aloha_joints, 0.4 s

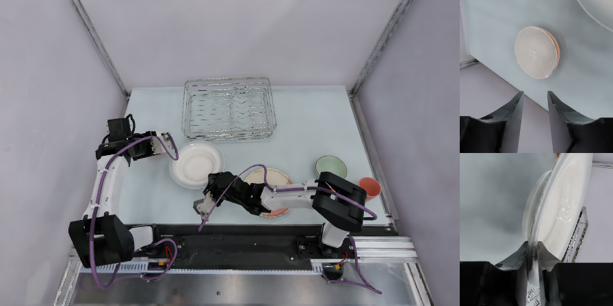R joints 68 98 50 16 8 -78, 226 105 110, 44 73 -51, 38 37 85, 10. L joints 9 70 58 -41 19 86, 326 342 182, 63 -22 -75, -78 -21 -59, 29. Camera -176 11 955, 52 2 -86, 1 -100 -2
[0.164, 1.227, 1.020, -0.716, 0.327, 1.497, 0.33, 1.184, 1.713, 0.881, 0.282, 0.135, -1.354, 0.11]

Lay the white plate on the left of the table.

[0.117, 1.429, 1.100, -0.747, 0.266, 1.393, 0.41, 1.178, 1.893, 0.814, 0.624, 0.031, -1.429, 0.00]
